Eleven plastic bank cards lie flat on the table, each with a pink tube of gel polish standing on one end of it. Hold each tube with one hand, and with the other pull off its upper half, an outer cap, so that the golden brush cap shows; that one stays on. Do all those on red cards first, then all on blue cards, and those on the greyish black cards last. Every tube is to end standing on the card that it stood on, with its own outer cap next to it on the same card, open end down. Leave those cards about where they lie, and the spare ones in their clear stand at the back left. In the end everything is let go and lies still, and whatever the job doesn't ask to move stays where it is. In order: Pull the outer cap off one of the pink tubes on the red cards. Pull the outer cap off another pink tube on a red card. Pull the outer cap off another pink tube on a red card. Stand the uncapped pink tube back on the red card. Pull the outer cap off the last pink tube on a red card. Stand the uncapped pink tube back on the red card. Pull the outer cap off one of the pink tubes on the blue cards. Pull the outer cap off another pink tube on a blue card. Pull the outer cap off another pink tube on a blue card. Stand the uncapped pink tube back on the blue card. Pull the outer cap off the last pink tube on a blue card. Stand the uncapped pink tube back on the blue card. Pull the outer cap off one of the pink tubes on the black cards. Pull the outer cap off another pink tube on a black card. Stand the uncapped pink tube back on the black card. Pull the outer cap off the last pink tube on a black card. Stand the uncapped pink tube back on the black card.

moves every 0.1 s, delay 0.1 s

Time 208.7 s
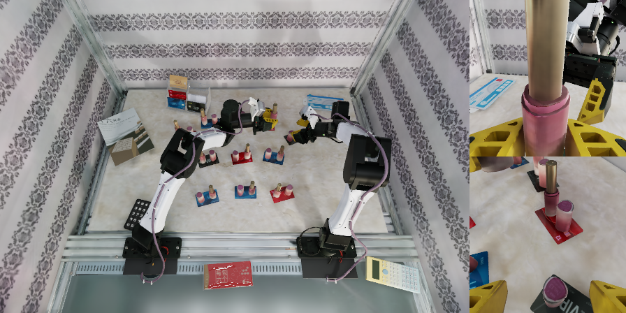C560 R553713406425550544551500586057 L544702414599500512512499401024

R483412473495503499495
R481420473495504499500
R481434479496504499500
R482443487498505499500
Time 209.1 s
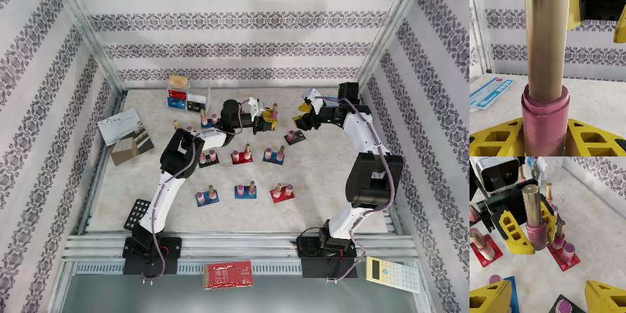C560 R548686401425548545551498586052 L544702414599500512512499401024

R477474501499504499500
R473501511499504500500
R479508510499503500500
R487507509500502500500
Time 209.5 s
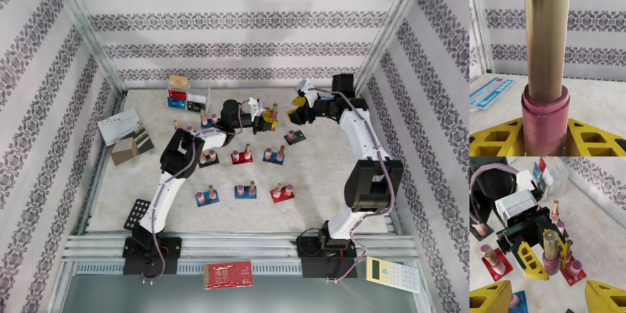C560 R540679401424548544550498587052 L544702414599500512512499401024

R496503507500503499500
R499499505500503499500
R499498504501503499500
R499498503501503499500
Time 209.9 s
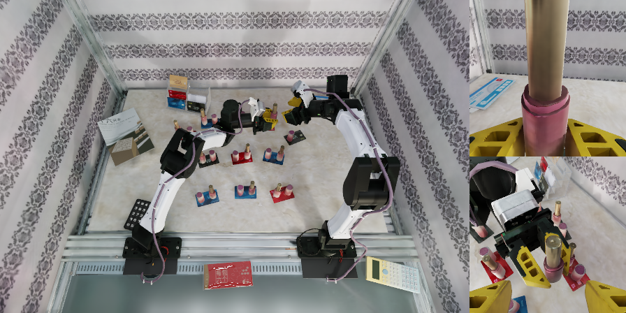C560 R539681402424548544549499587052 L544702414599500512512499401024

R499498503501503499500
R499498503500503499500
R499498502
R499498501
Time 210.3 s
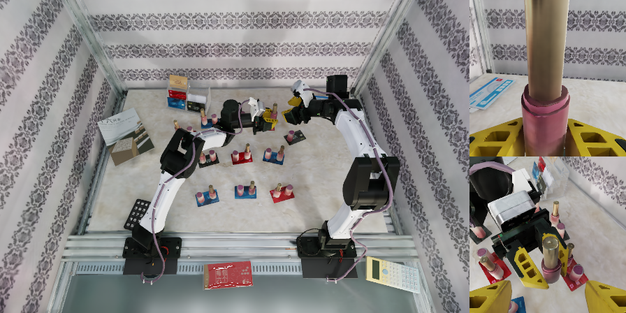C560 R539681403425548545551499586052 L544702414599500512512499401024

R499497501
R500497500
R500497499
R500497499
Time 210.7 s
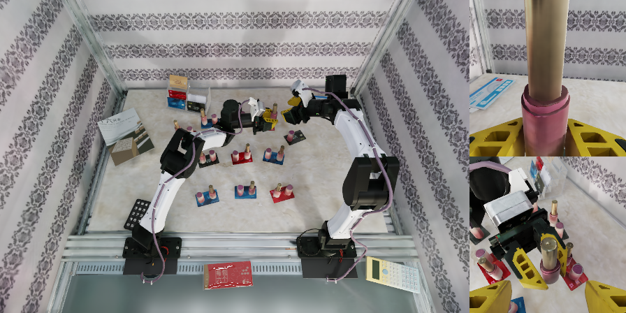C560 R538682403426549546552499585052 L544702414599500512512499401024

R500497499
R500497499
R500497499
R495502505501501500500
R490508512502502500500
R480514518
R474520522502502500500
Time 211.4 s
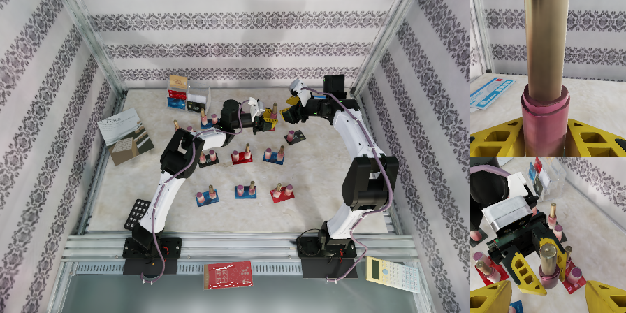C560 R535681405426548547552497585052 L544702414599500512512499401024

R478522518499501500500
R485523511497500500500
R495517507497501500500
R500512506
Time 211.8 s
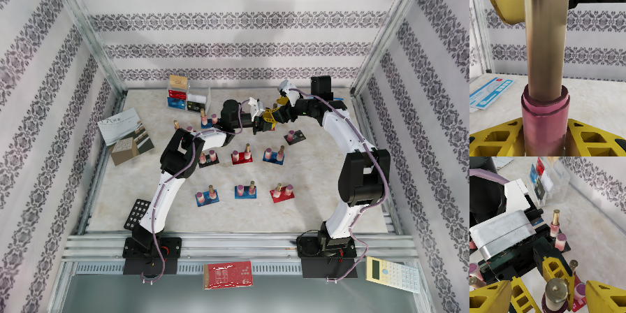C560 R529685408425547546551497586052 L544702414599500512512499401024

R500511505
R500511504
R500512504
R500512504
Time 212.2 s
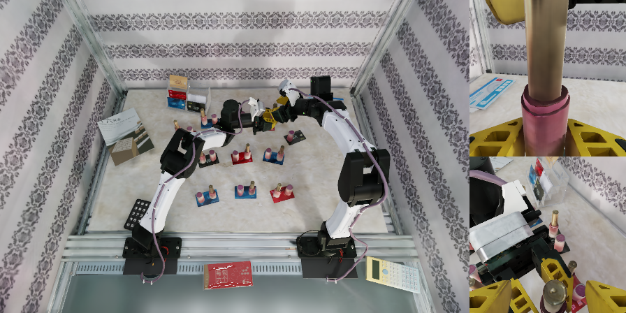C560 R529685408425547547552497586052 L544702414599500512512499401024

R500511503498500500460
R500508501498500500460
R500503500499500500469
R500501499499499500486
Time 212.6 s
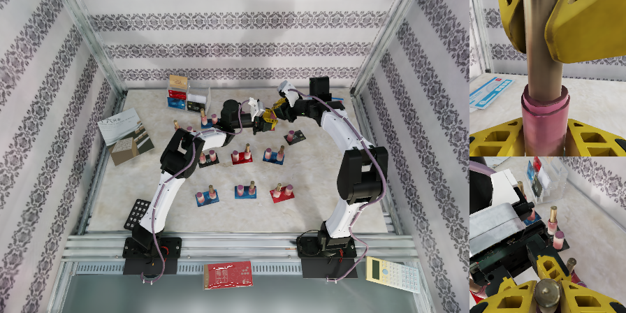C560 R529688409426548547552498585014 L544702414599500511511499401024

R500501499499499500488
R500501499499499500488
R500500499499499500488
L500498500500499500534
L500498501500499500534
L500498500500499500528
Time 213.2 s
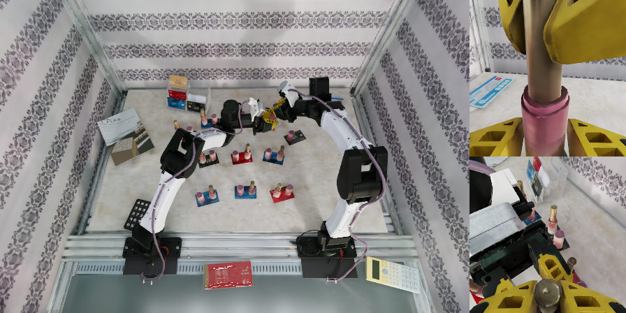C560 R529689409426549546552498585014 L544703414599500511511499401042

R499496498 L500498500
R499493499 L500498500
R499493500 L499498500
R499492500 L499498500
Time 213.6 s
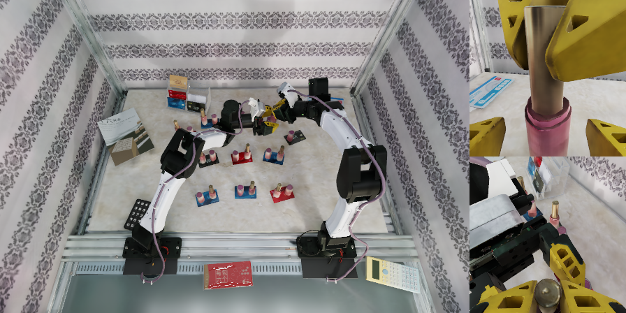C560 R529690409426550545552500585014 L544703414599500511511499401057

R499493500 L489490498502501499500
R499494500 L478483497505503498500
R507489490503498501490 L459482494506502499500
R515484481503496502490 L444474493509501499500
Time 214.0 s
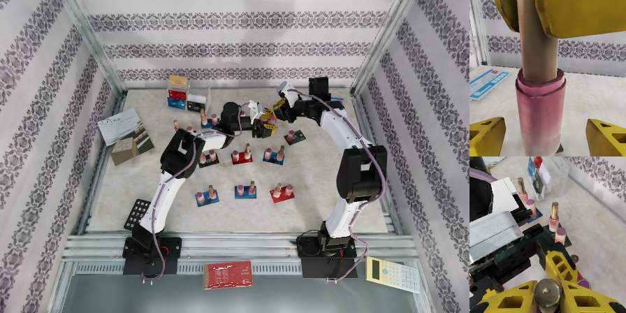C560 R529689409426549545552500585014 L542708412599503510511495401057

R531497480502494502490 L424470495508492504500
R547511483501494502490 L414469496507485508500
R564525499502496501490 L412469489505482512500
R571534512502496501490 L415474486503481514500
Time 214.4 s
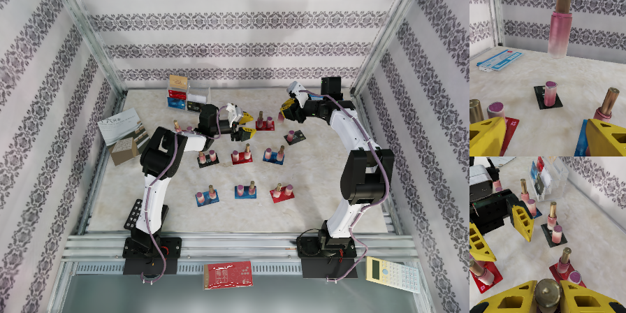C560 R539687407423546545549496587014 L518708410597511520521494402057

R564547520502497501490 L416482483500479515500
R555555523502497500490 L416490480497478516500
R531560512501498500490 L416495477494477516500
R513560506501499500490 L416495475493477515500
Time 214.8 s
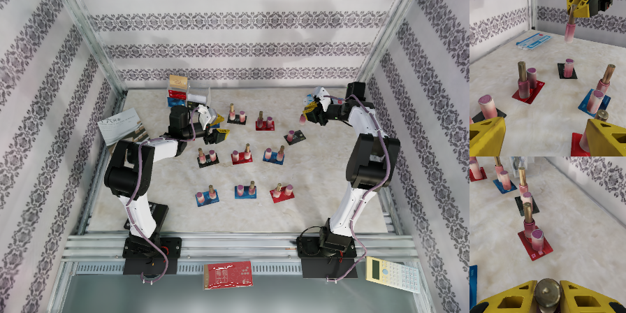C560 R562701415425546547551495586014 L489702405588524540542497409057

R501548499500499501490 L417495473492477514500
R497540494498499502490 L418497470491477513500
R495528496497499501490 L420498468489477512500
R493521497497500500490 L422499465488477511500
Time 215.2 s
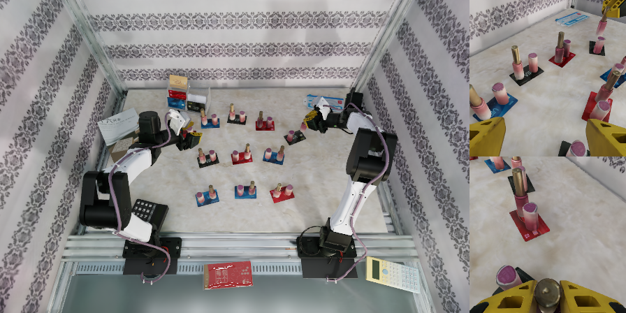C560 R564713415425547546551497586014 L461698399571537559564499423057

R493517497497500500490 L426492468491478510500
R494517496497500500490 L430486471493479509500
R497518495496500500490 L442492475493483506500
R499518495495501500490 L453497479493486504500
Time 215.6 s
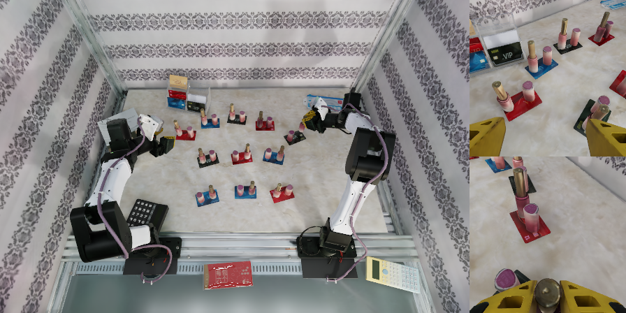C560 R563714416424547546550495587014 L434696392550547572582500443057

R498524495495501500490 L470494488497492503500
R498530495495501500490 L482488495501495502500
R499528495496501500490 L492483499504498502500
R499521496497501500490 L495481500505499502500
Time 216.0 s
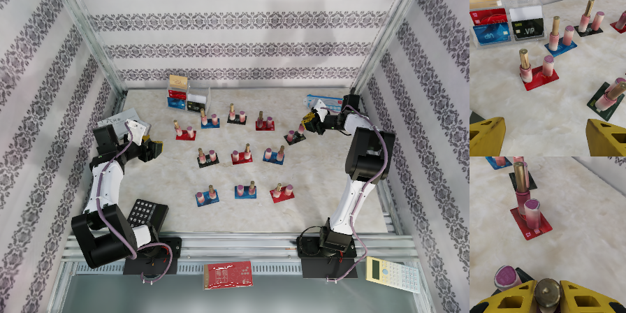C560 R563717415424547545550497587014 L424699388542553573587497452057

R499513498 L496481500505500502500
R500510499 L496481501505500502500
R499510498 L496481501505500503500
R499510497497501500490 L496481501505500503500
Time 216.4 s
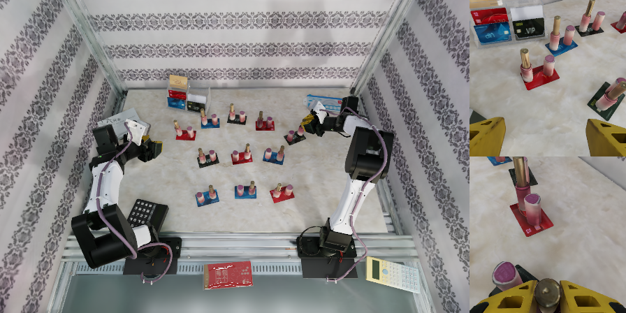C560 R563719415424547545550496587014 L423699388542553573588497452057

R499510497497501500490 L497484500505500502500
R500508498497501500490 L499490499503500501500
R500505499 L500497499
R501502500
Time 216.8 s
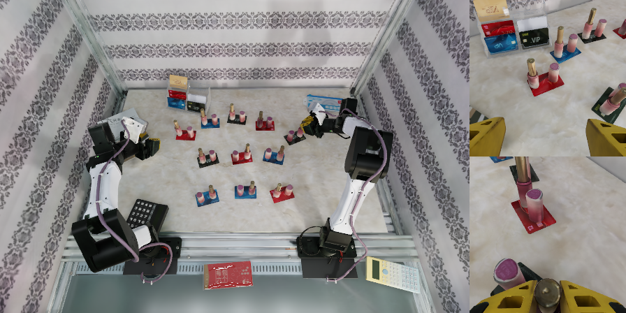C560 R562721414424547545550498587014 L422694388540551576588501452057

hold
hold
R500501500499500499540
R500501500499500499540
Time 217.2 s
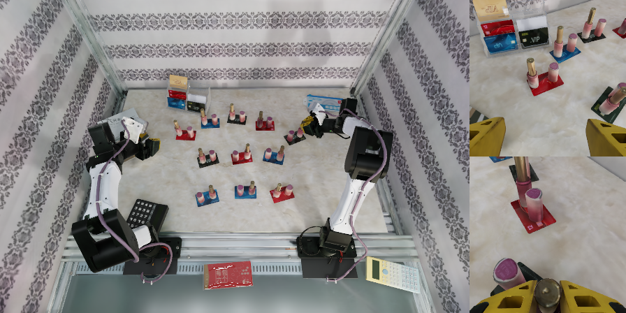C560 R562721414424548545550498586019 L422694388540551576588501452057

R500501500499500499534
R500500500500500500507
hold
hold
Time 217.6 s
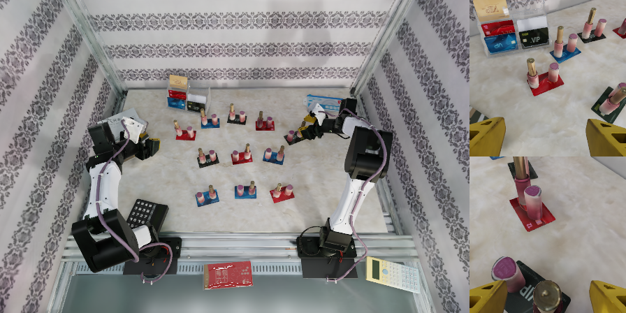C560 R563721414425549545550498586058 L422694388540551576588502452057

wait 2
R503486498
R506472496
R510455492501500502500
R513439490502501502500
R520434481504510500500
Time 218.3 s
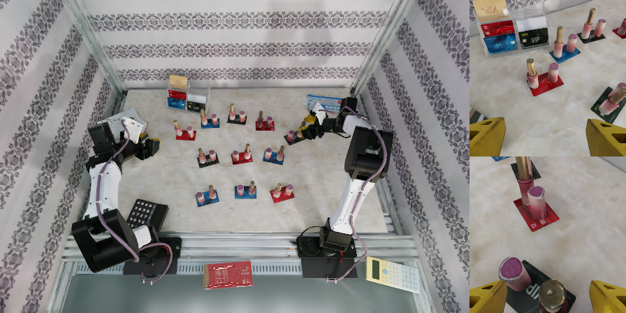C560 R563719413425550543551503586058 L422694388541551576588501452057

R526433472506519497500
R525440455504527497500
R525449449503532498500
R523458450504531499500
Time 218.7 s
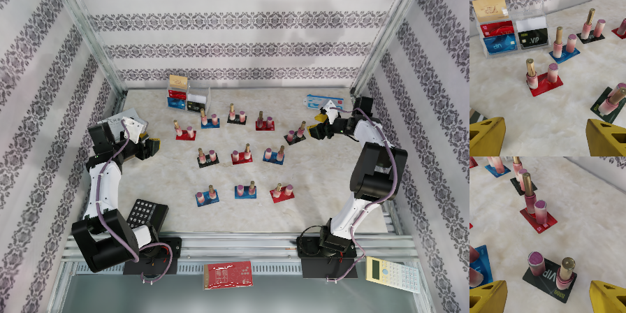C560 R568704401433551555564502577058 L422693388541551576588501452057

R523463453504530499500
R518470462505525499500
R512476467504520499500
R508483480504513499500
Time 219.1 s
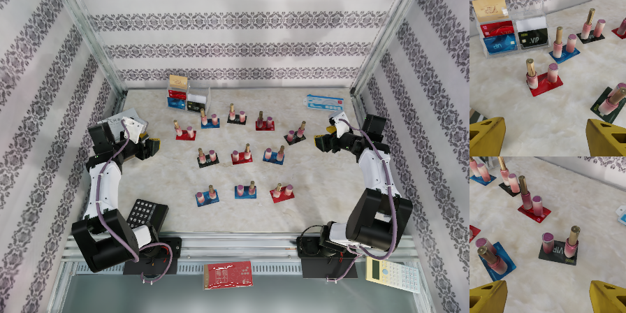C560 R571694385450551570582502558058 L422694388541551576588501452057

R507488489504508499500
R507493496503505499500
R506495497503504499500
R506494498504504498500
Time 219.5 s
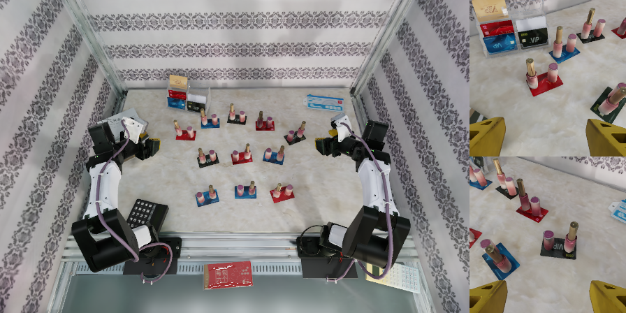C560 R571692382453550573585502553058 L422694388541551576588501452057

R506493498504503498500
R506491499505503497500
R506490499505503497500
R505491500505503497500
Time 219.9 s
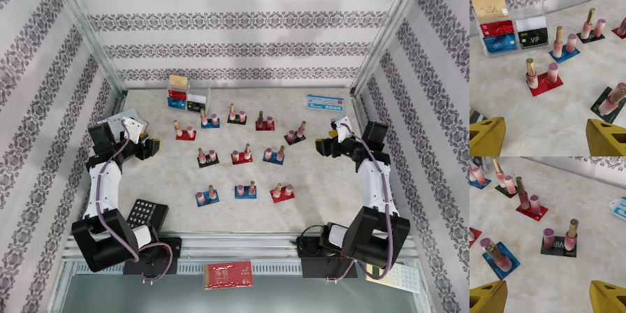C560 R571693381454550573585502552058 L422694388541551576588501452057

R504494501504502498500
R503497502
R502499502
R501499502
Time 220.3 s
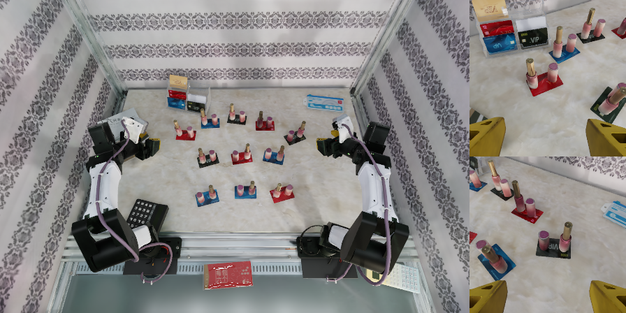C560 R572691381457549576587499550058 L422694388541551576588501452057

hold
hold
hold
hold
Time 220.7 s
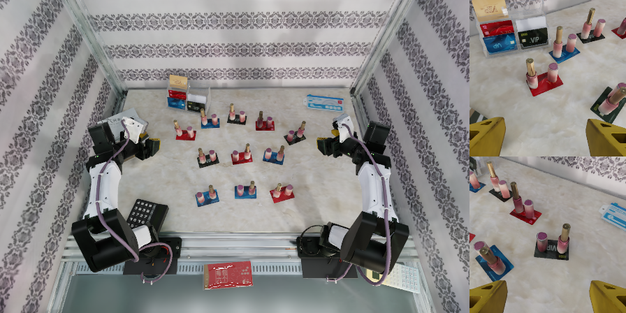C560 R573691381457548576587498550058 L422694388541551576588501452057

hold
hold
hold
hold
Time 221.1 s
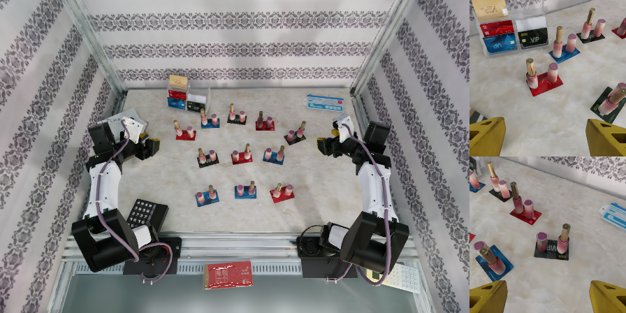C560 R573691381457548576587498550058 L422694388541551576588501452057

hold
hold
hold
hold
